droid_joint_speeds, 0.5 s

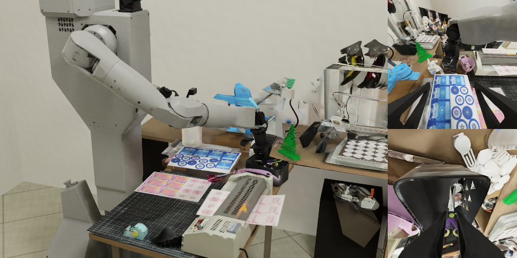R joints -56 6 83 49 48 12 63, 622 244 87, 22 10 -97, 27 95 16, 21. L joints -52 4 4 -143 6 22 1, 319 240 264, 93 -3 -37, -3 -100 1, 89. Camera 955 -1659 933, -32 88 -34, 94 34 0

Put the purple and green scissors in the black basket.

[0.05, 0.13, 0.06, -0.33, 0.06, 0.08, -0.22, 1.00, 0.00, 0.00, 0.00, 0.00, 0.00, 0.00, 0.00, 0.01]
